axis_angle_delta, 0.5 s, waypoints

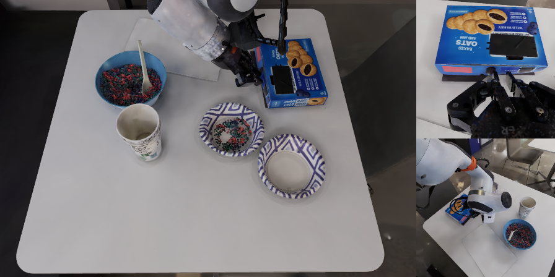R 582 -44 31, 4 65 -75, 100 -6 1, 22. Camera 1069 -230 669, -45 5 -89, 12 99 0

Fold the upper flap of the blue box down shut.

position: 0.0 1.0 -0.8; rotation: -0.57 0.46 0.68 1.3
